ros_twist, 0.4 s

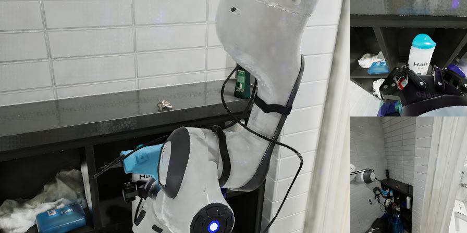R 737 54 136, 86 -40 -32, -43 -90 0, 64. Camera 250 490 545, 62 -70 -36, -75 -66 -1

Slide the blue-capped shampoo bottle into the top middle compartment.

twist: {linear: {x: 0.046, y: -0.023, z: -0.001}, angular: {x: 0.00, y: 0.00, z: 0.00}}
gripper: {position: 0.024}
